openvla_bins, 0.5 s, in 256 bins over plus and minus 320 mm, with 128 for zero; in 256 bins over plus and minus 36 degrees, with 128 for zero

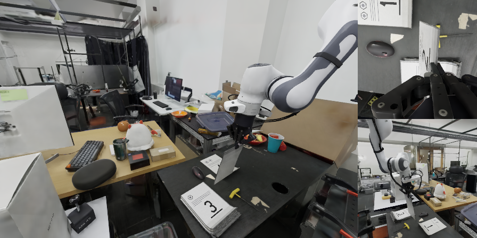R 259 121 645, -6 90 44, 58 39 -72, 2. Camera 615, 0 -93 -36

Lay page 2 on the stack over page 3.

99 131 123 128 128 128 0
